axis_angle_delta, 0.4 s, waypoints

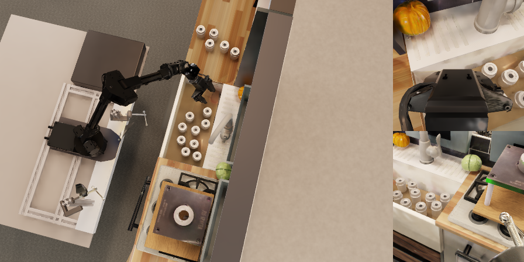R 339 272 24, 59 -24 -77, -35 -94 2, 43. Camera 399 -114 1241, -5 20 -98, 97 24 0

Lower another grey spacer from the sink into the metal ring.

position: 1.4 -3.7 -4.2; rotation: -0.10 0.04 -0.99 10.5; gripper: 4.2
